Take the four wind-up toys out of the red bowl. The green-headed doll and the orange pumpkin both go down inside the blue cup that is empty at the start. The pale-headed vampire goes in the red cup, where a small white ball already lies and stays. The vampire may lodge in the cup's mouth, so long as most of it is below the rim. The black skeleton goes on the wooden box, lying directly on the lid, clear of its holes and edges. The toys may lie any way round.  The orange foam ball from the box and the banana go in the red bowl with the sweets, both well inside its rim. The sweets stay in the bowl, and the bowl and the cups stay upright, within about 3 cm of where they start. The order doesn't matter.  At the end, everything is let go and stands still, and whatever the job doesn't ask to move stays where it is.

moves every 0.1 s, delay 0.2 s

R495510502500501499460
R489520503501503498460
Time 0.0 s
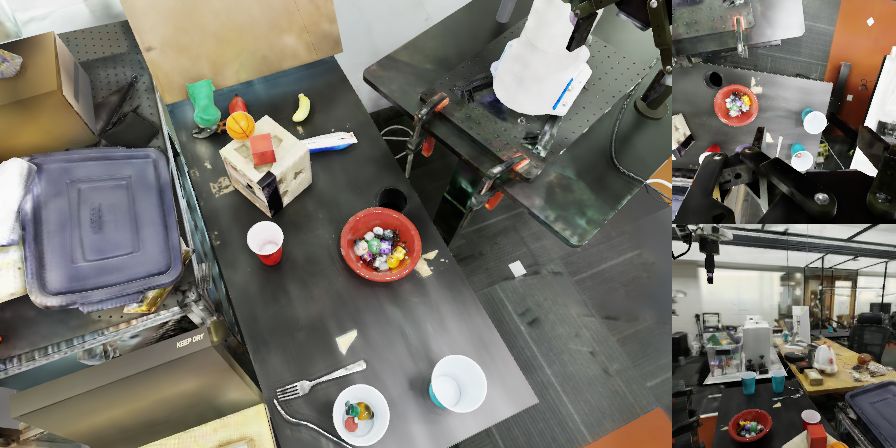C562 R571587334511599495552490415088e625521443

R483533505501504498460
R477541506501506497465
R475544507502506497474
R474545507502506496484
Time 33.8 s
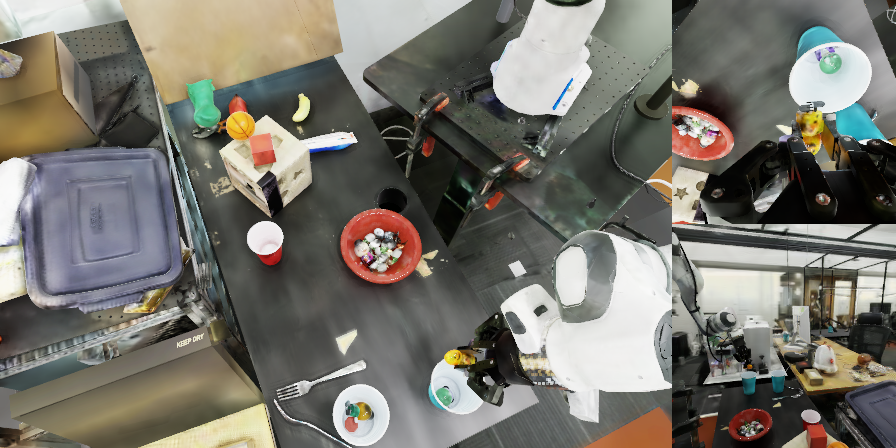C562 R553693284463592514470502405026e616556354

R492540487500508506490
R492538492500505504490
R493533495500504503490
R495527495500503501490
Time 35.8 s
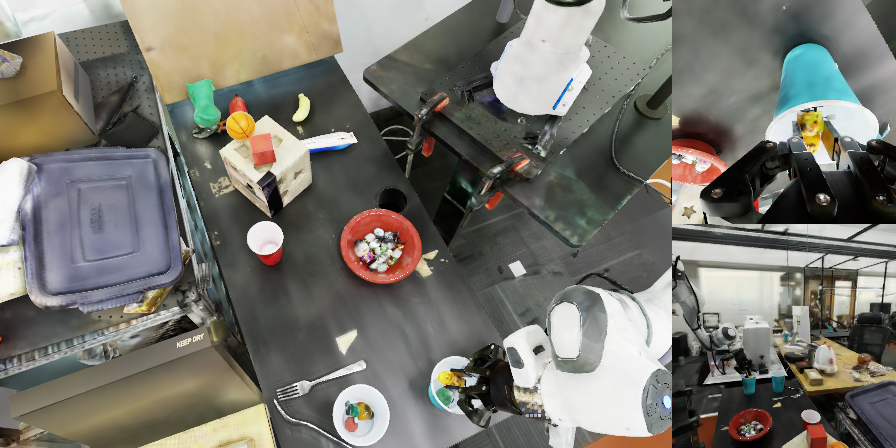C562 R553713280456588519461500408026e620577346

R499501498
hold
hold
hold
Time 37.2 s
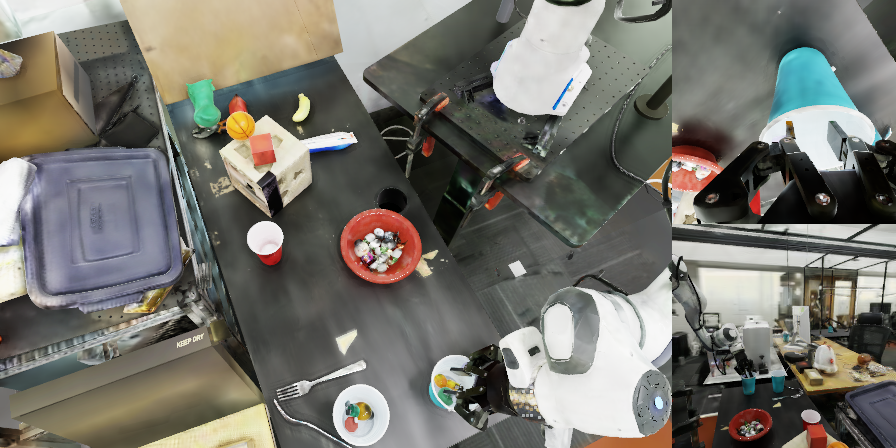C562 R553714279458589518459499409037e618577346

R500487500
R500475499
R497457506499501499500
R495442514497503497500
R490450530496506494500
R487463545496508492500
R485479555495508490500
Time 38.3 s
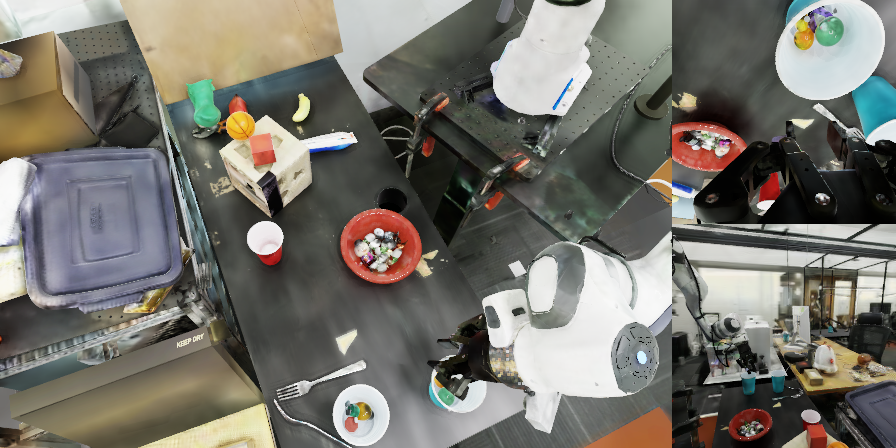C562 R544700290462591518450496414037e614561351

R494499537493505490500
R493498538492506490500
R493499538492506490500
R491501542491507489500
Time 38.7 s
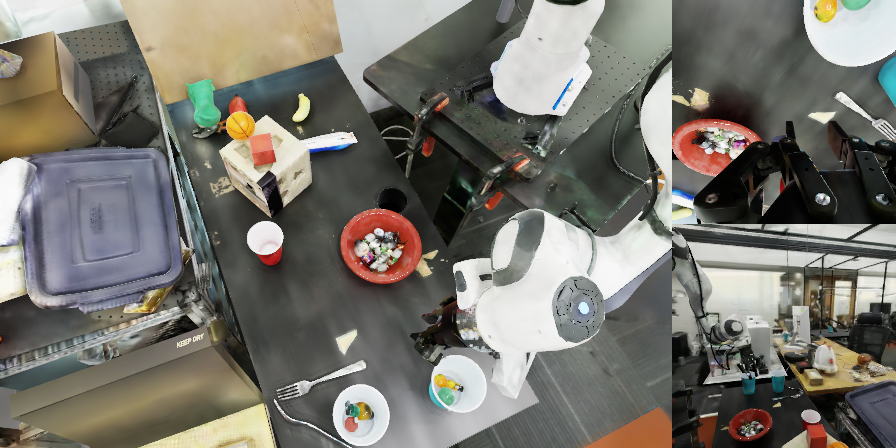C562 R538702301469594517443496418037e608557352

R493499535492505491500
R491499536492505491500
R491499537492506491500
R490501541491507491500
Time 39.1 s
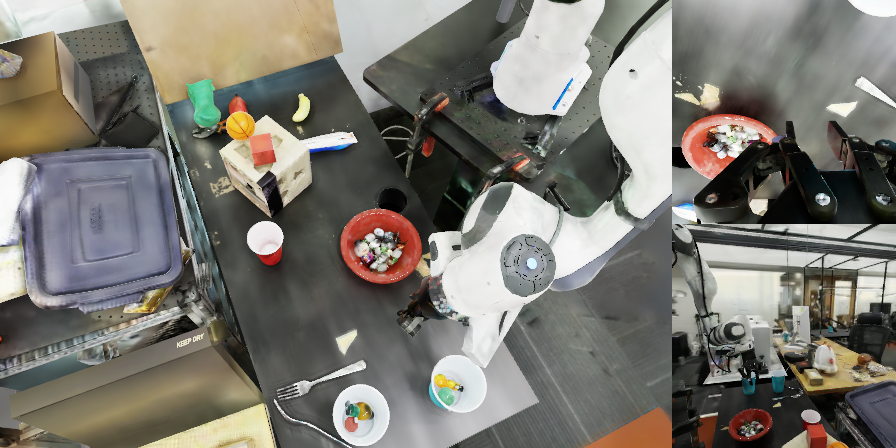C562 R534705312477596514436495423037e599553354

R492499534492505492500
R490499536492505493500
R489500537492506493500
R487502541491507492500
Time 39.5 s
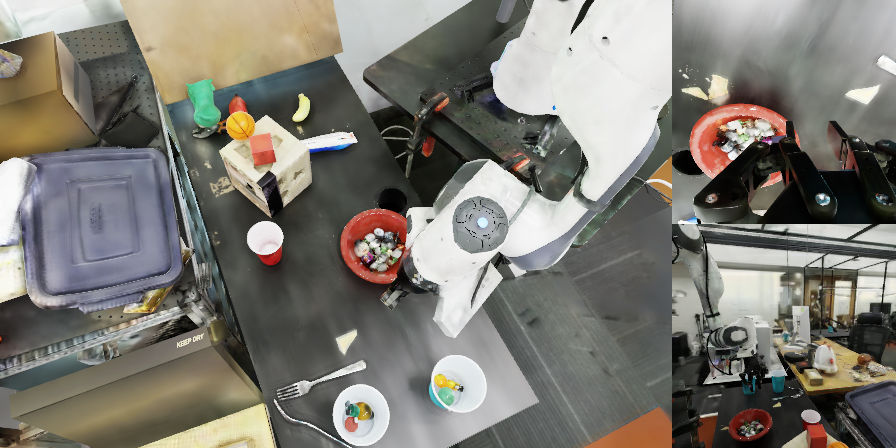C562 R529708322484598510430496428037e587551358

R490500534492506494500
R487501535492506494500
R487502536492506494500
R486504540492507494500
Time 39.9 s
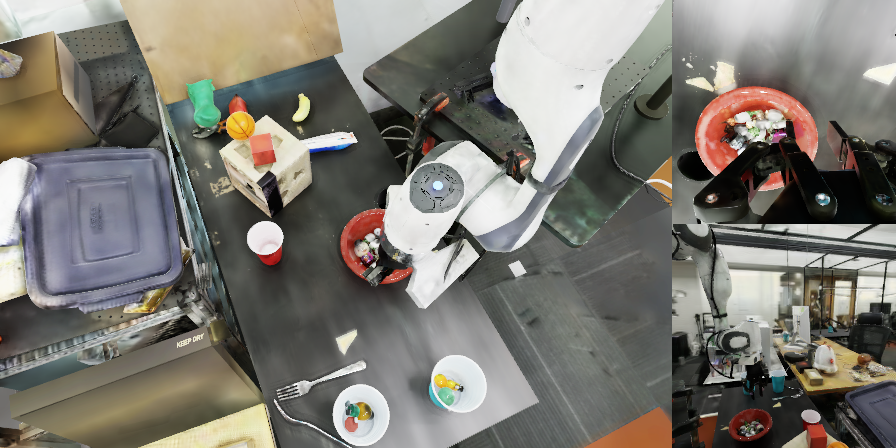C562 R525711332492600505425497434037e574550363

R489502534494505496500
R488504533494505496500
R491506529494505497500
R494508526495504497500
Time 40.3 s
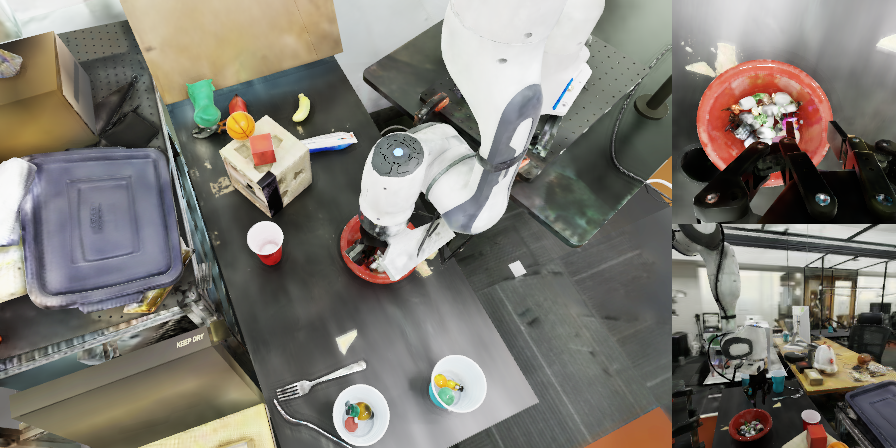C562 R520714342499600499420499440037e560550371

R494510525495504497500
R495510523496503498500
R497508517497502499500
R499508513
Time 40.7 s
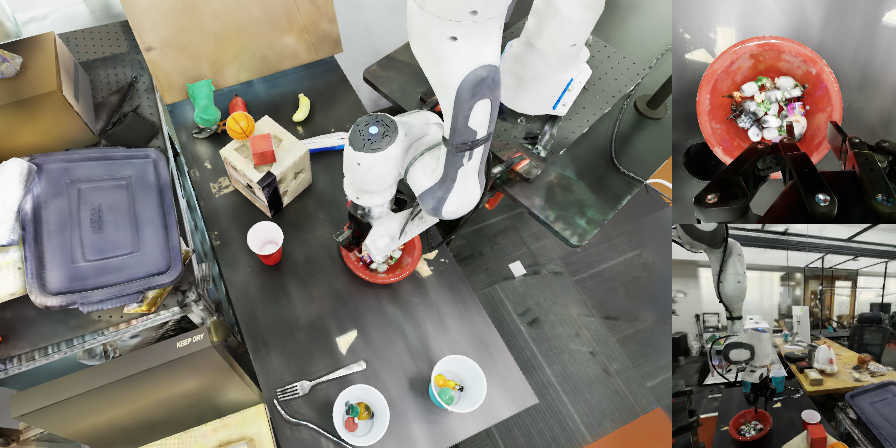C562 R517716348503600495416500445037e551551379

R500508509498501500500
R500509507
R499510507498501500500
R497511508
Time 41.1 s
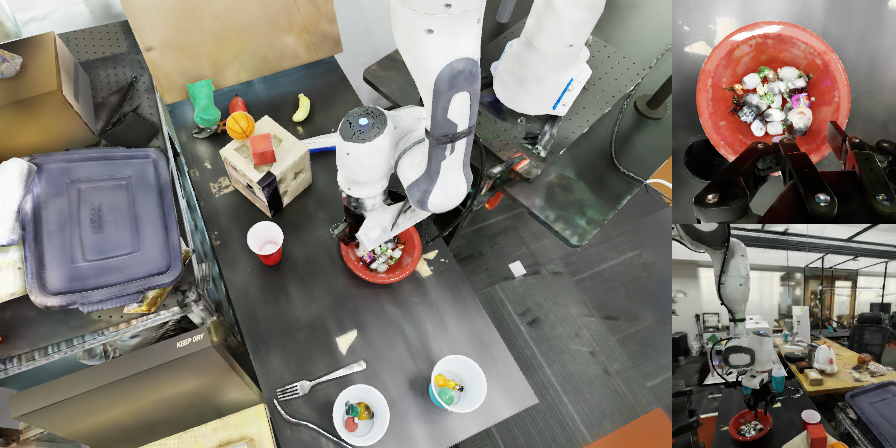C562 R516718352505600493415501447037e547553383

R497511509498501501500
R498508507
R499506506
R500503504
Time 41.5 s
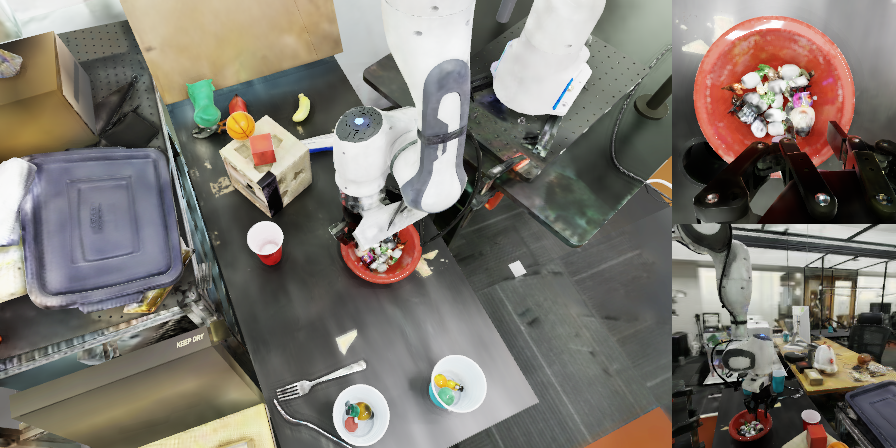C562 R516721353506599492414501449037e544555385

R500502503
R500501503
R500501504
R500502505
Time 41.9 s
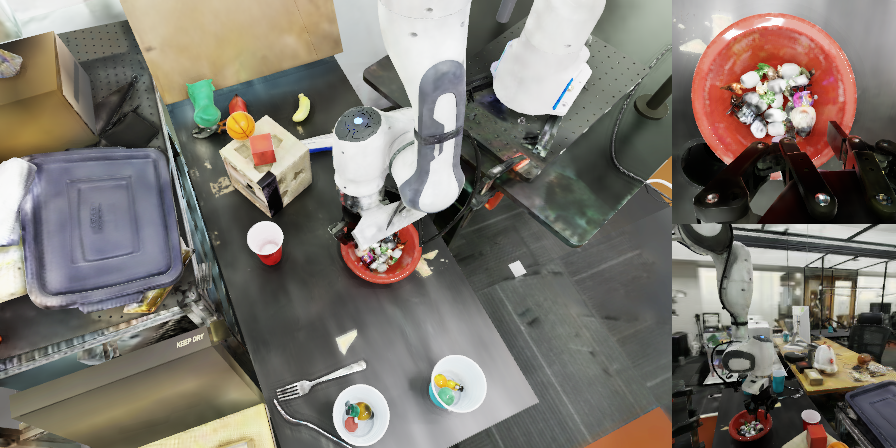C562 R515721353506599491414501449037e543556385

R501501505
R502500504
R502499502
R502498501
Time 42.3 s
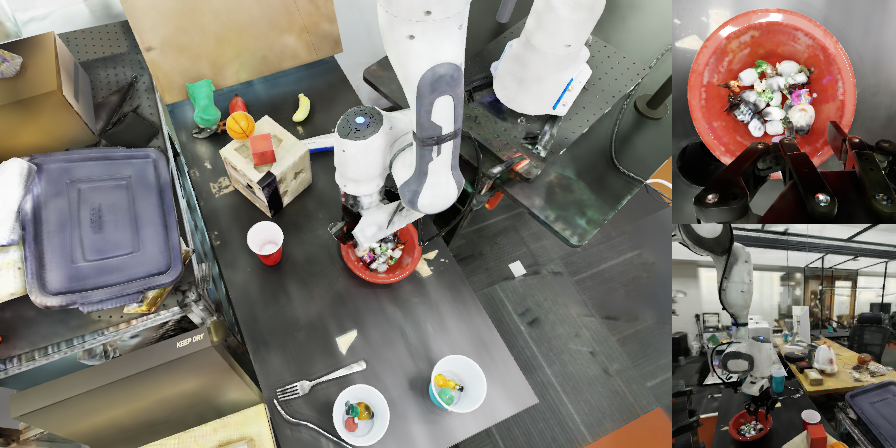C562 R515722354505599490414499449037e543556385

R501498500
R501498500
hold
R500498500
R500498500
R500498500
R500498500
R500498500
R500498500
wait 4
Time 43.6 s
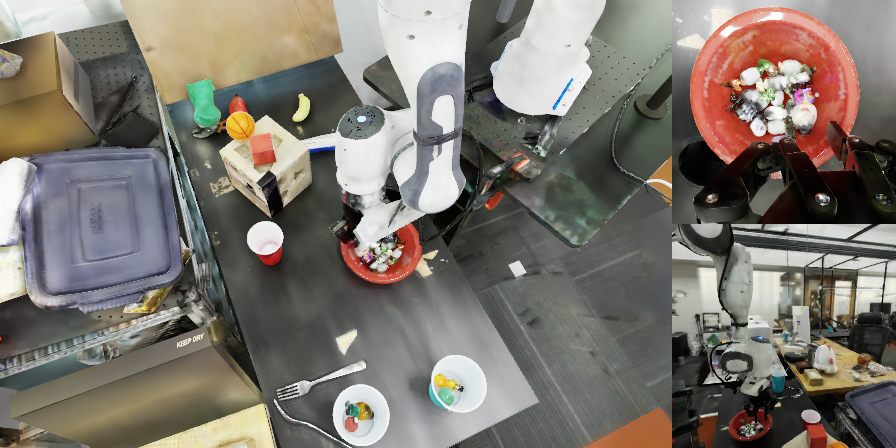C562 R515722354505599490414499449037e542556386

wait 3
R499511498500498499500
R499521496500496499500
R499522496500496499500
R498528494500496499500
R497531493500496500500
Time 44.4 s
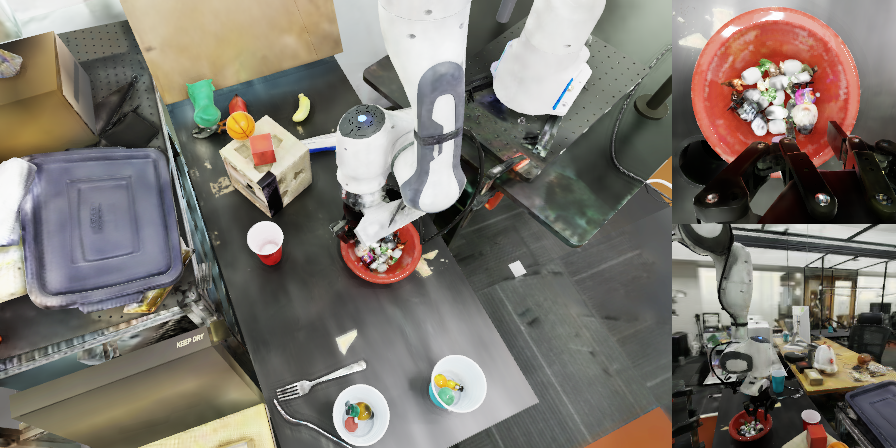C562 R516722354505599491414499448037e543556386

R496528493500496500500
R496528494500496501500
R495526494499497501500
R495524495
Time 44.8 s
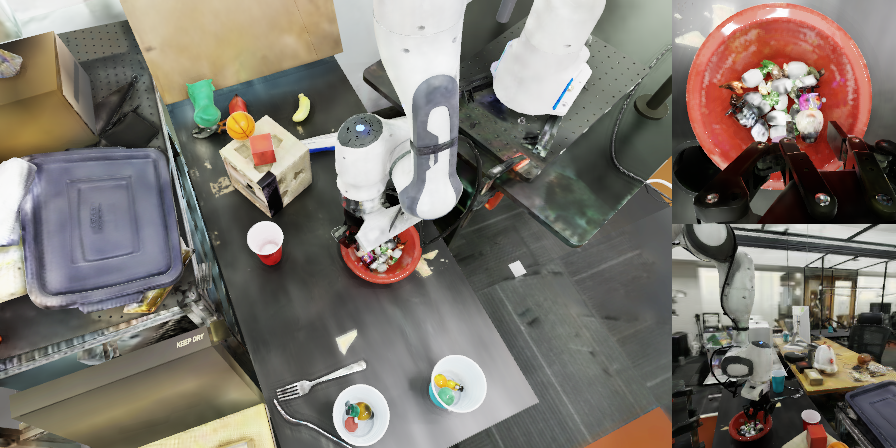C562 R517726354507599491416501446037e541560384

R495523496
R496522495
R496522495
R496521495
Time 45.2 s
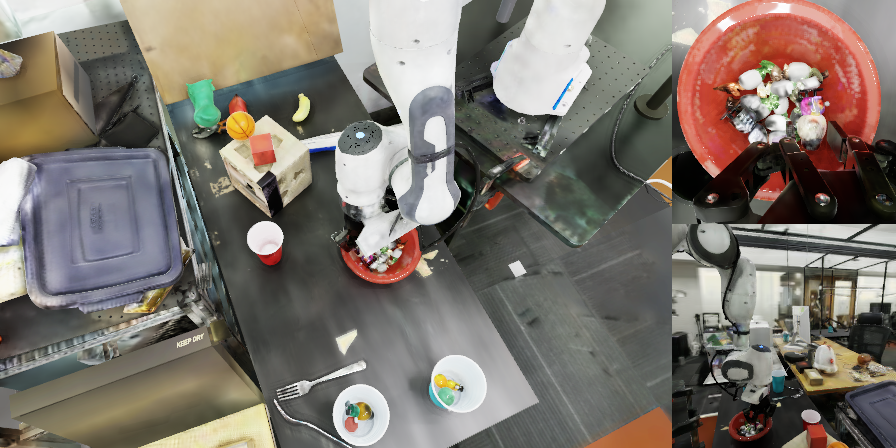C562 R517730353507599491416501446037e539564383

R496517496
R496513497
R495512497
R495511497
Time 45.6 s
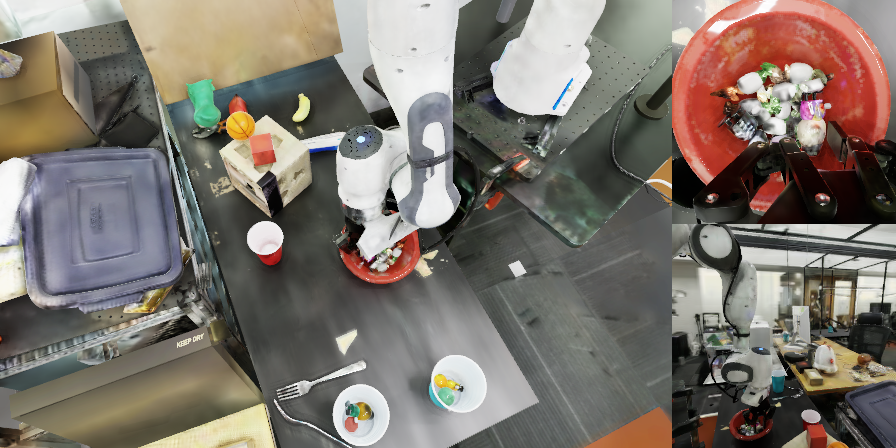C562 R517733353507599491416501446037e539566383

R495511497
R495511497
R495511497499498501463
R496511498499499501463
R497509499500499500466
R497508499500500500471
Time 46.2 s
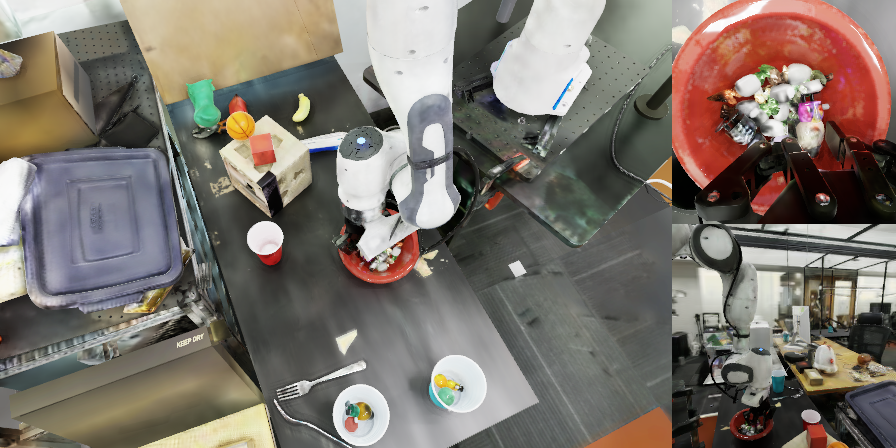C562 R517733353506599491417500445032e538567383

R497508500500500500471
R497508500500500500471
R497508500
R497508500
R497508500
R497508500
R497508500
R497508500
R497508500
R497508500
R497508500
R497508500
R497508500
R497508500
R497495500
R497482500
R497458500
R498435500
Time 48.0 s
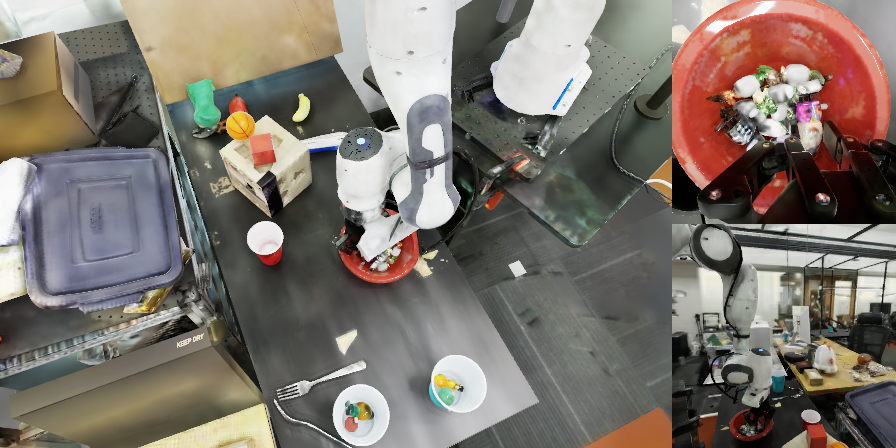C562 R517733353506599491417500444029e538566383

R489422502505497504490
R482415505511495508490
R474427506514494510490
R473441502515495511490
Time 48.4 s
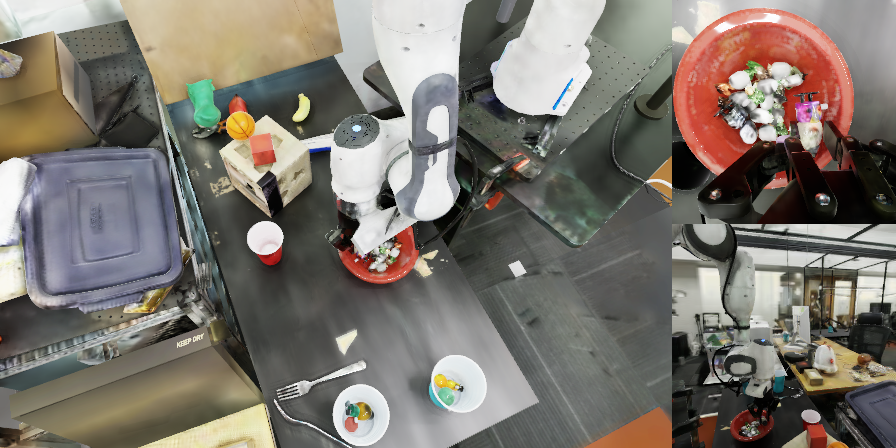C562 R511722352503600491418497442029e544558383

R473455500514495511490
R481472504511498507490
R475479505510498507490
R468481504511498508490
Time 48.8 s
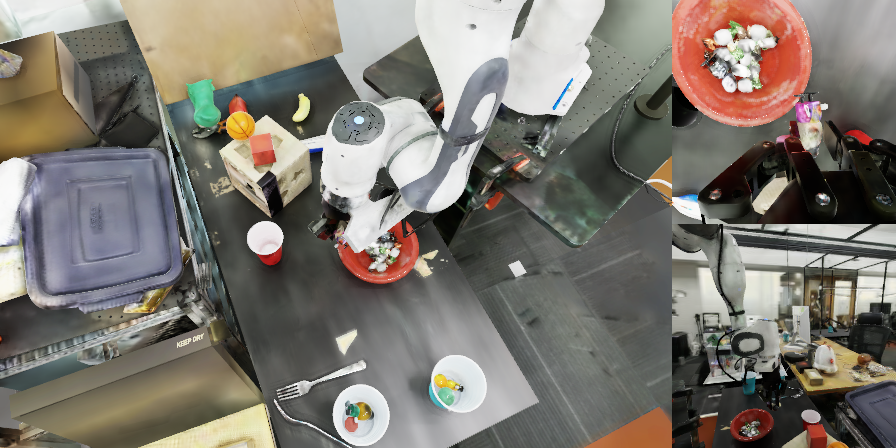C562 R501706351490599504424495435029e560547374

R458481504512497510490
R467486501510499508490
R466489498510499509490
R463491497511498509490
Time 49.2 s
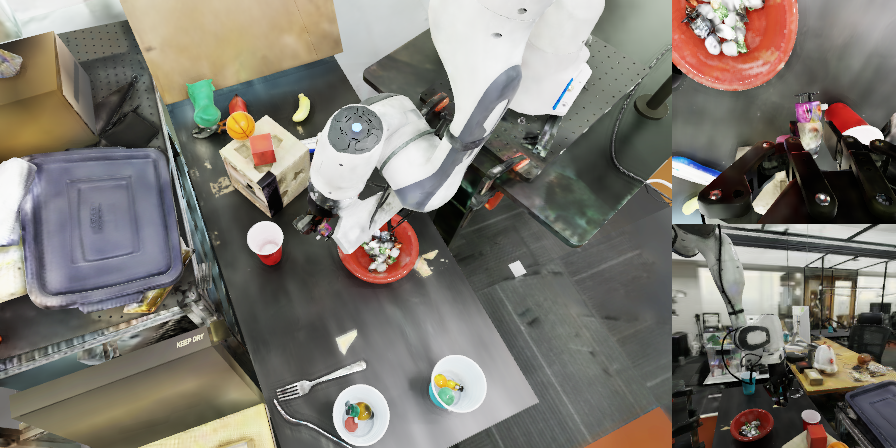C562 R491700353482597513428496431029e567548369

R456490498512497511490
R465492497510498509490
R465494497510499509490
R468497497509499508490
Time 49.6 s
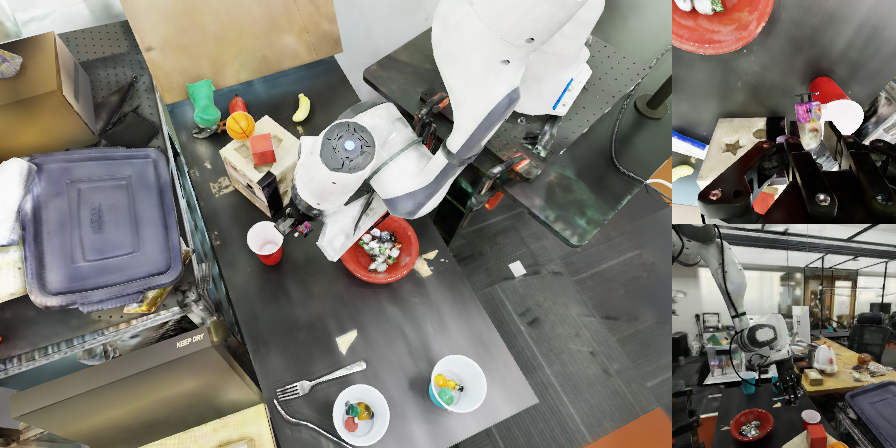C562 R480698353472594521432496427029e570553363

R468497497509499508490
R471497497508499508490
R475496498507500507490
R481495497505501505490
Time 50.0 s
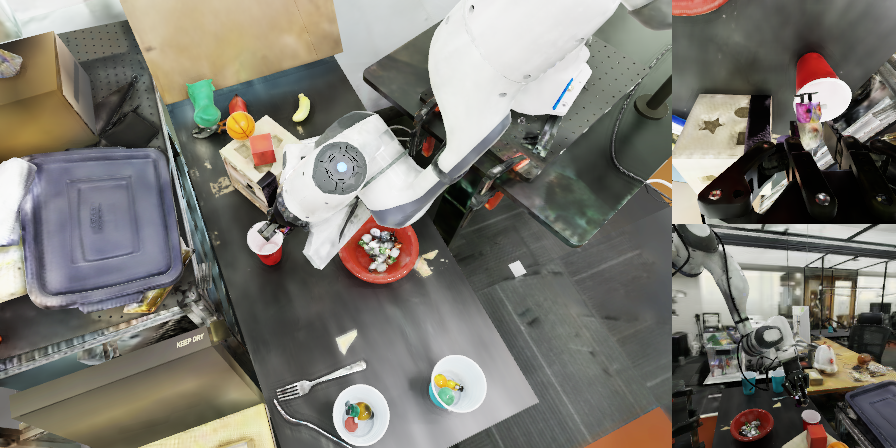C562 R471698353465590527436498423029e572559358

R486497497504501505490
R489498497504502504490
R491499497503502504490
R492500497503502504490
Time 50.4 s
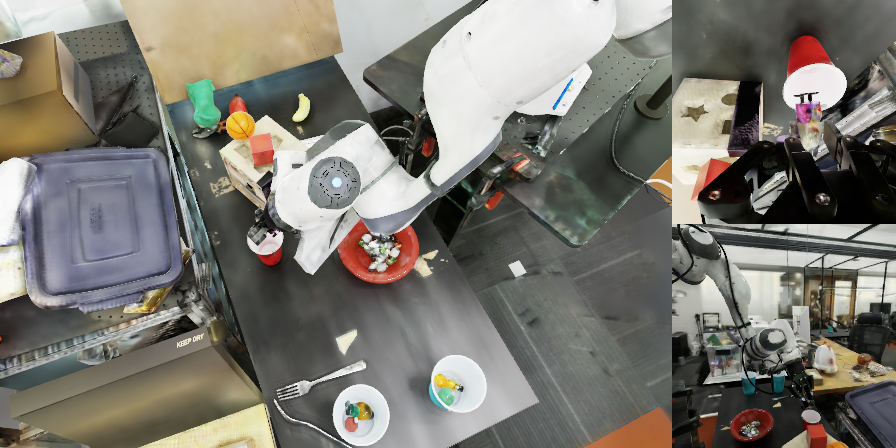C562 R466699354460587530438499422029e572565355

R492500497503501504490
R492499497503501505490
R493496496502502504490
R495494495501502504490
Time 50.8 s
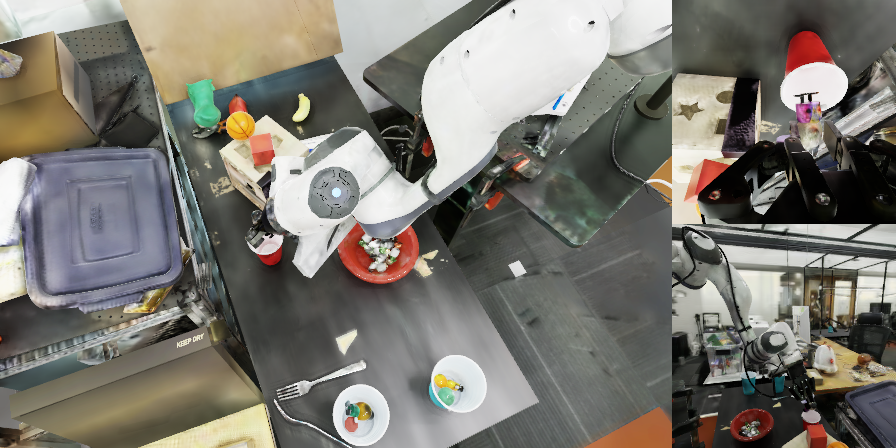C562 R464701354458585532439500421029e572569353

R496492495500502503490
R497491496500503502490
R497490496500503502490
R497491496500503502490
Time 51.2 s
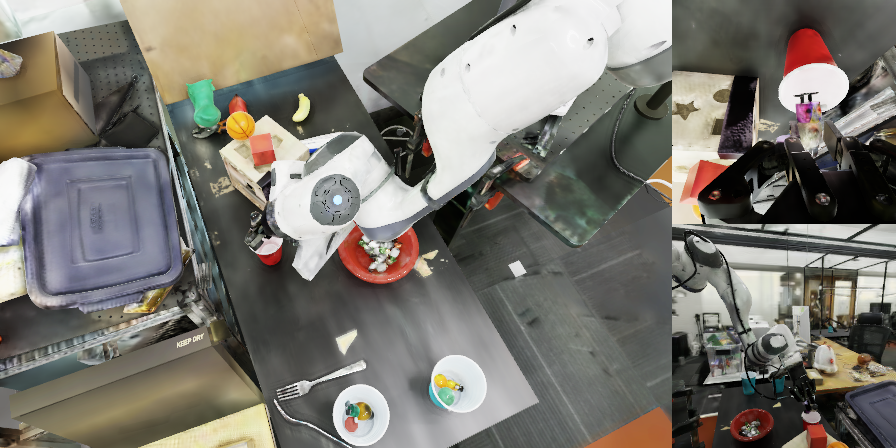C562 R463702354457584533439500420029e573571352

R499492497
R501495498
R502498500
hold
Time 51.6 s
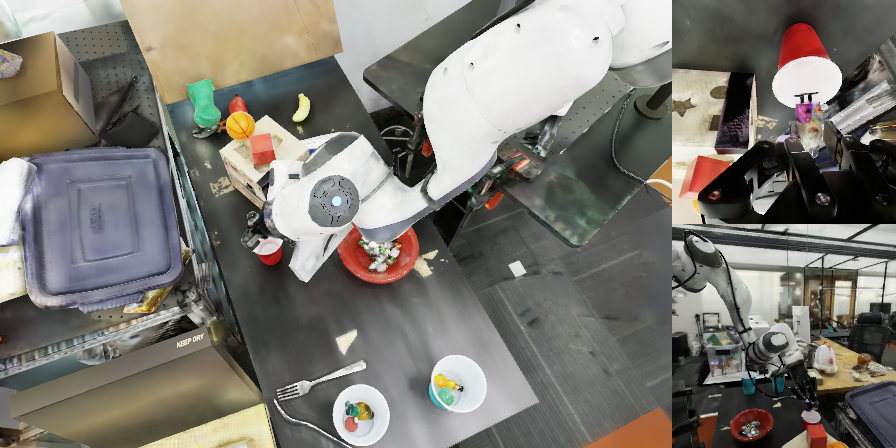C562 R462700353456583534438499422029e573571352

hold
hold
hold
hold
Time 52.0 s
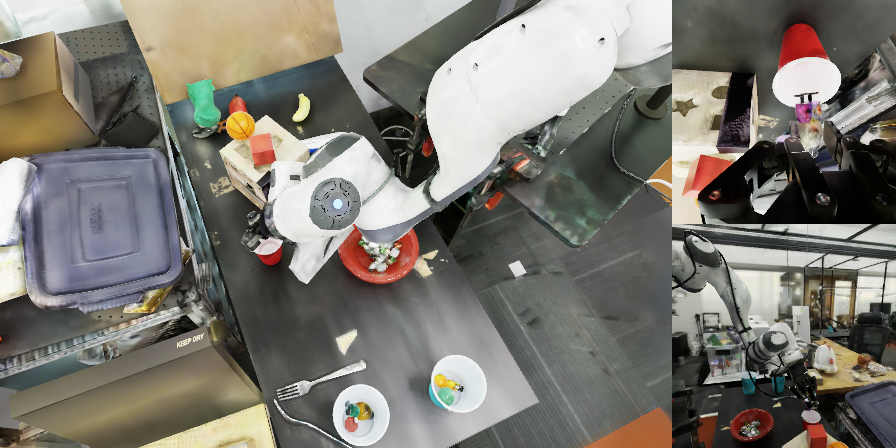C562 R463700353456583534437499422029e574571351

hold
R500509499
R500517498
R500524497
R499528496
R498524495
R496522494
R496520494
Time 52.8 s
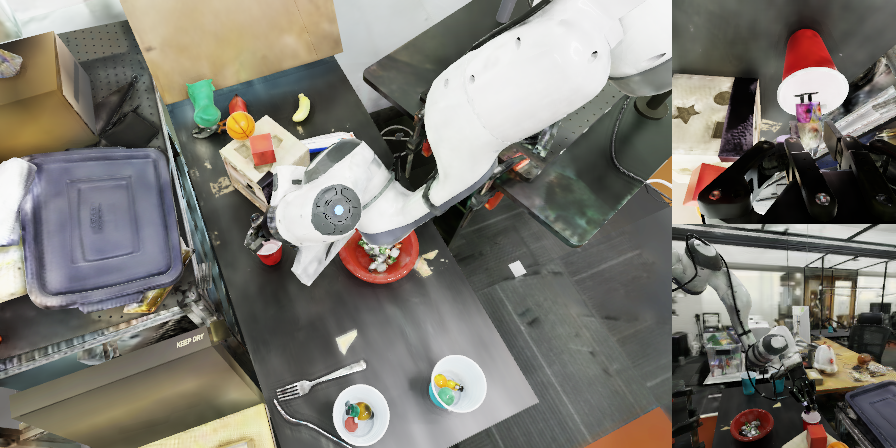C562 R463704353457583536437500422029e573573351

R496518494
R497515494
R497514494497499500490
R497514493497499501490
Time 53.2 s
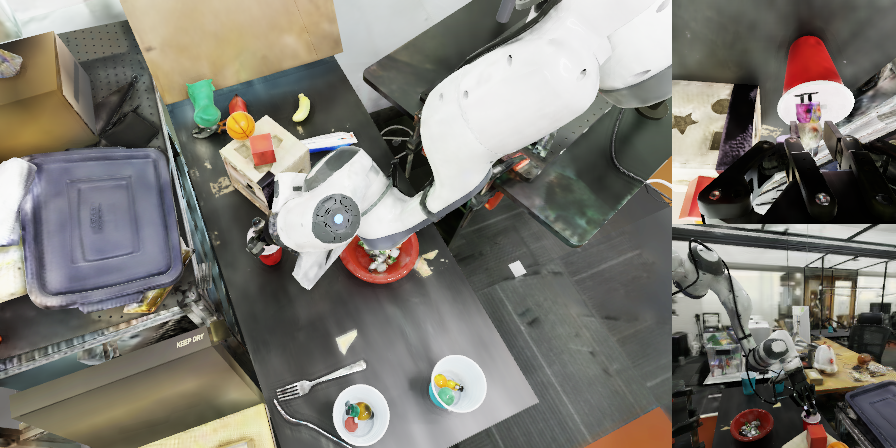C562 R463708354457582537437501422029e573577350

R497515493497499501490
R498515494497500501490
R498513494497500500490
R499510495496500500490
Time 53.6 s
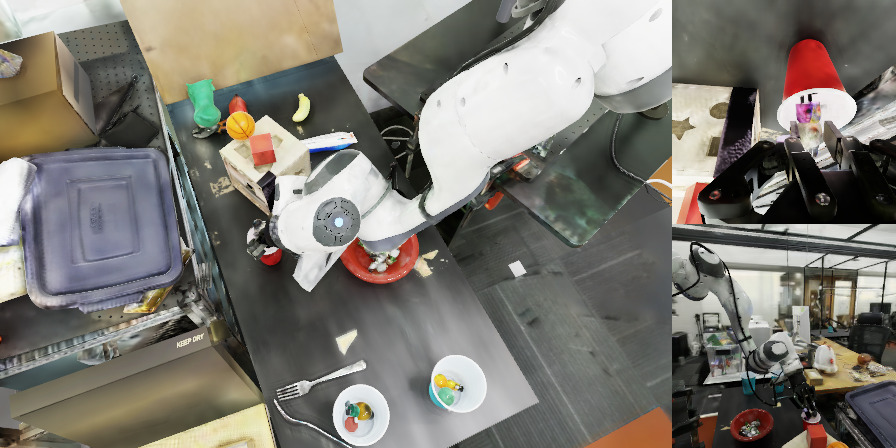C562 R463711354457582537437502422029e572579350

R498508494496500500490
R498507494496500500490
R498506494496500500490
R499506494497499500490
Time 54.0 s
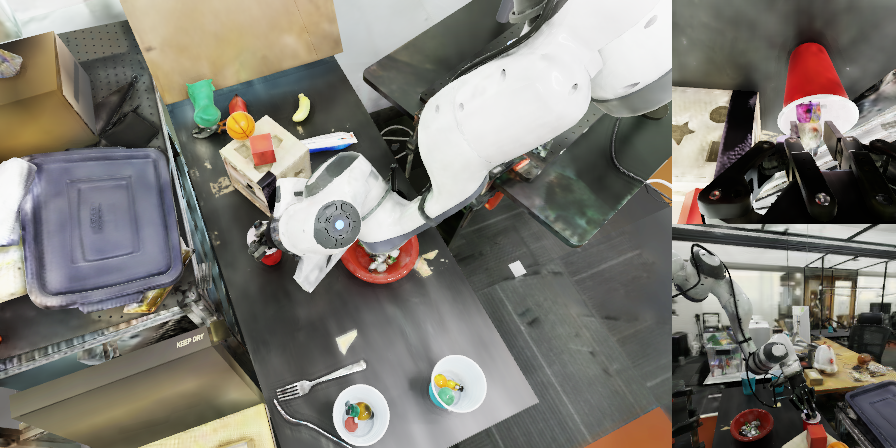C562 R463712354456582537437502422029e572580349

R499506495497499500514
R499504497498499500508
R499503499499500500507
hold
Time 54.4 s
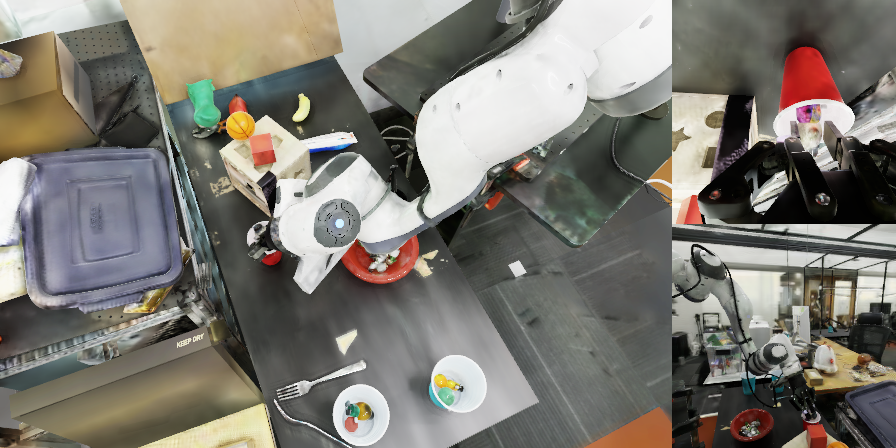C562 R463713353456583534437499422033e571580350

hold
hold
hold
hold
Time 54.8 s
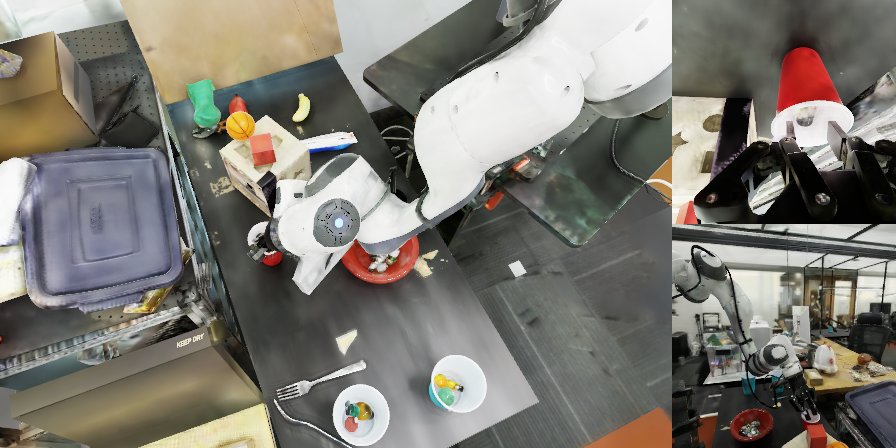C562 R463714352456583534437498423037e571581350

hold
hold
hold
hold
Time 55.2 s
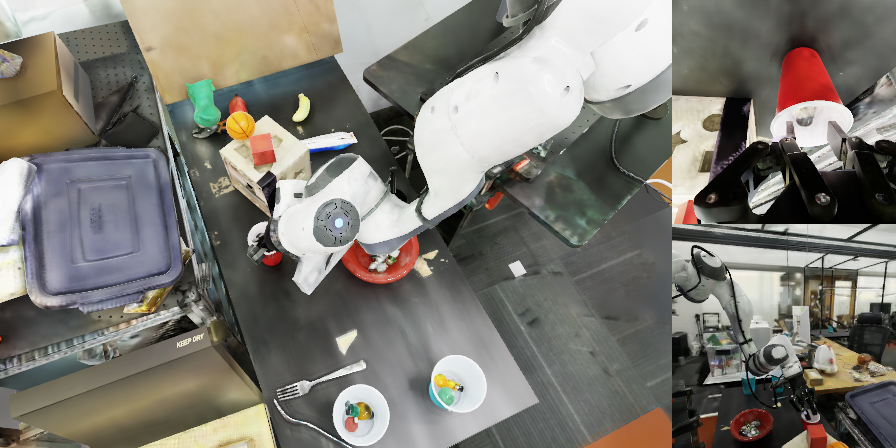C562 R463714352456583534437498422037e571581350

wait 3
R501487500
R501474500
R514467502499497496500
R529463505498495492500
R540465508497495490500
R552474509496494488500
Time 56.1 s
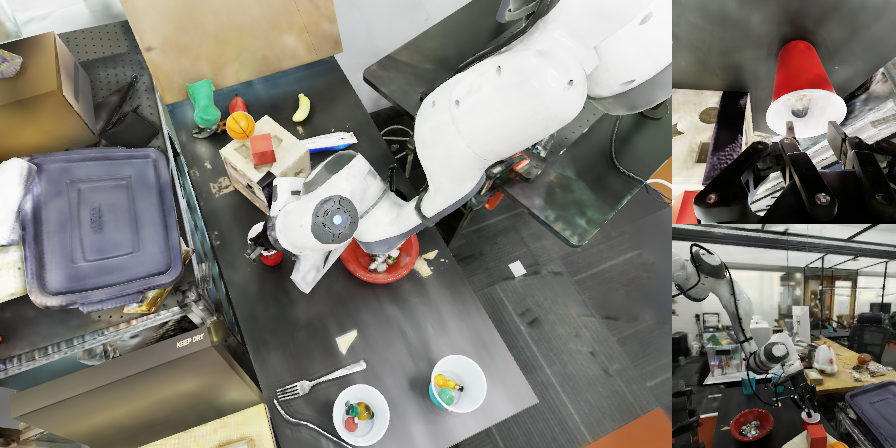C562 R462710352456583533439499421037e571578350

R560483508495493487500
R565491509495492487500
R553493507495493490500
R551496508495493490500
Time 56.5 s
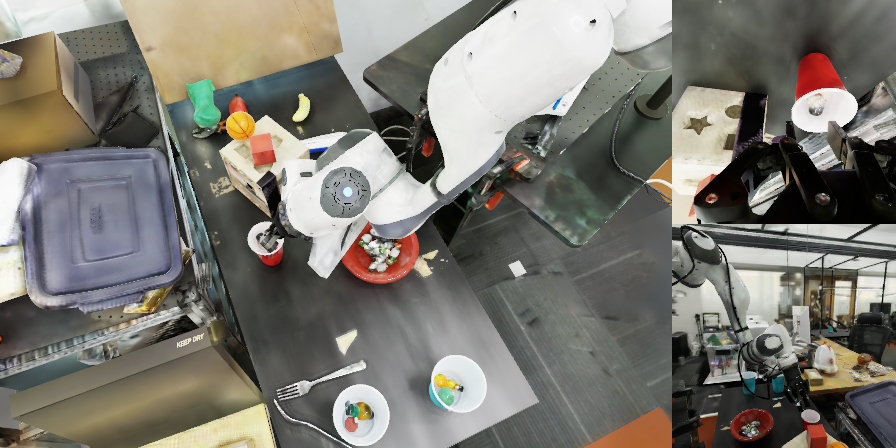C562 R470705353461587530442502418037e572567353

R551497509495493489500
R555499510494492488500
R545497508495493490500
R546497508495493490500
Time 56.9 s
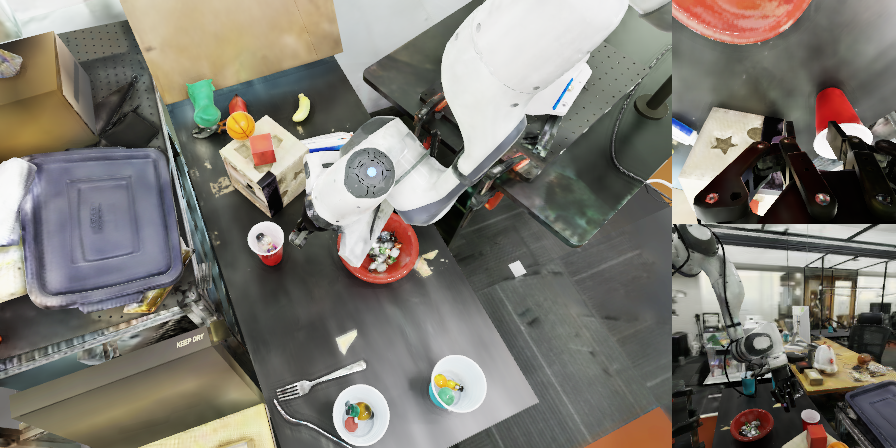C562 R486706355469592524449505414037e573558358

R548498508495493489500
R553501509494492488500
R544499508495494491500
R544500509495493491500
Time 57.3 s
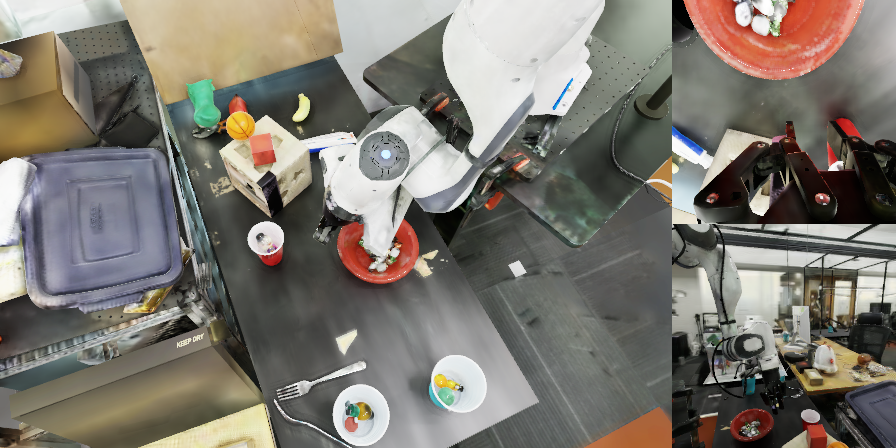C562 R498708356477596519455506411037e570553363

R546502509495493490500
R552506509495492489500
R542503509496494491500
R539504509496494492500
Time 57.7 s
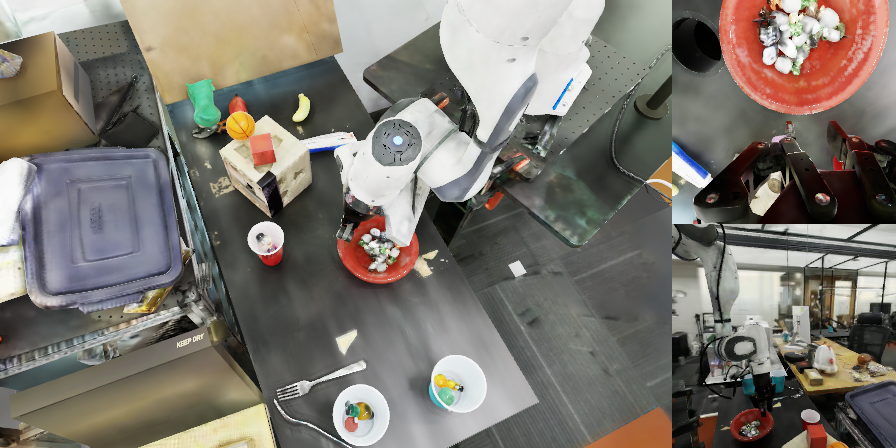C562 R509711357485598513461507408037e566550367

R535505508496494493500
R535506507496494493500
R532505508497495493500
R527504508497496494500
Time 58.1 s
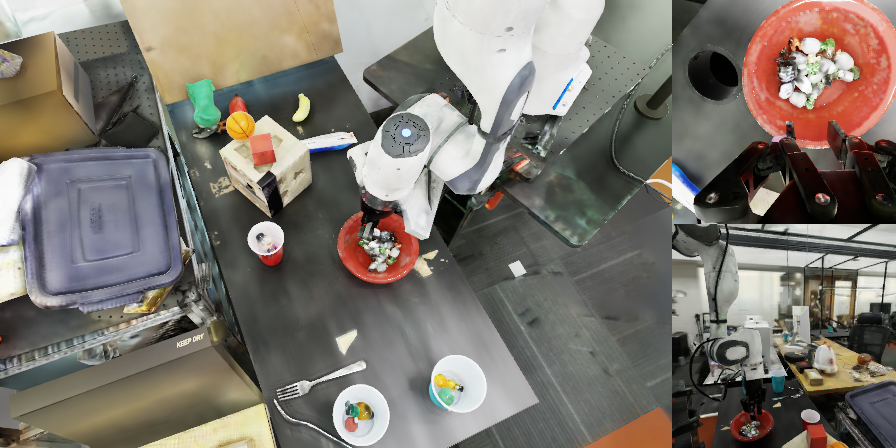C562 R519715359492599509467506406037e561550372

R521502506498497496500
R517503506498497497500
R515505505498497497500
R515507505498497497500
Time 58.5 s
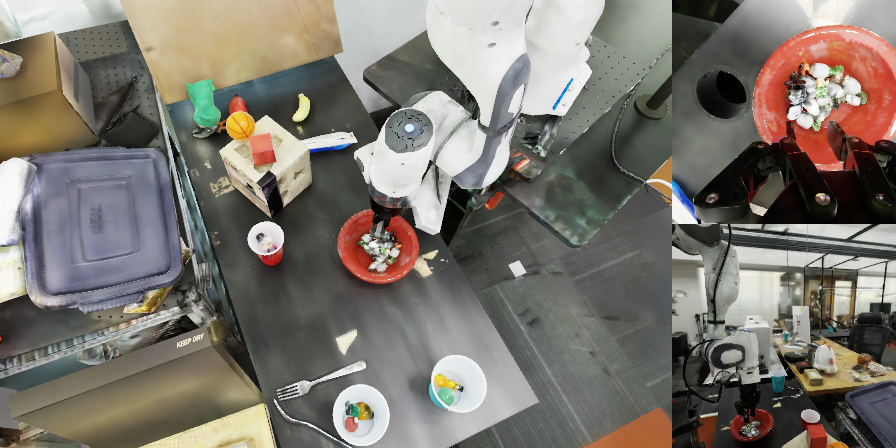C562 R525717359497600507470506405037e557550375

R514509506499497497500
R513510506499497497500
R513510506499497497500
R511508504
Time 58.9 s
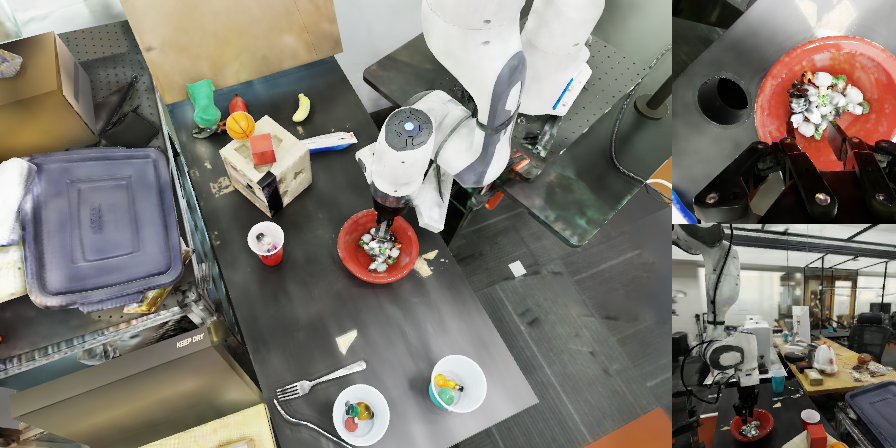C562 R527718360500600505472505404037e555550376

R508506503
R506504503
R506503502
R506502501
